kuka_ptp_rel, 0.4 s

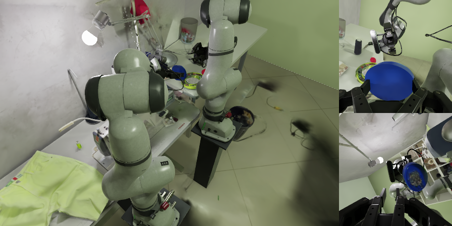R joints -22 11 -48 -141 45 45 -44, 230 -406 360, 25 93 26, -43 35 -83, 26. L joints -36 3 -18 -129 -93 128 105, 233 -289 314, -37 -86 -35, -91 25 34, 86. Camera -279 510 1064, 39 -53 -75, -81 -58 0

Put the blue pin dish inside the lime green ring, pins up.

R: PTP_REL {A1 -0.14, A2 -0.05, A3 0.00, A4 0.00, A5 0.14, A6 0.00, A7 -0.05}
R: GRIP(26.2)
L: PTP_REL {A1 -1.26, A2 1.57, A3 -1.34, A4 1.90, A5 -7.15, A6 3.40, A7 -2.13}
L: GRIP(46.3)
